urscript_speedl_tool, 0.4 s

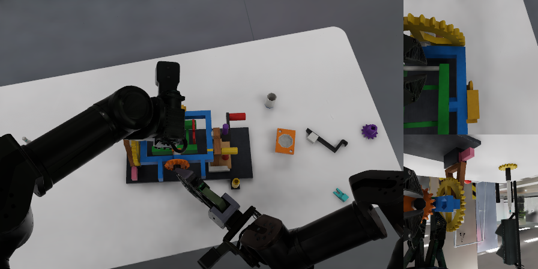R -52 950 277, -74 4 68, -1 -100 4, 18. L -113 942 364, -22 95 21, 98 21 3, 13. Camera 1099, 0 93 37, 100 0 0

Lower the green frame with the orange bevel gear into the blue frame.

speedl(in_tool([-0.001, -0.001, -0.001, -0.01, 0.00, 0.01]), a=5) # right
rq_move(174) # right
speedl(in_tool([0.000, -0.003, -0.048, 0.00, 0.00, 0.00]), a=5) # left
rq_move(222) # left
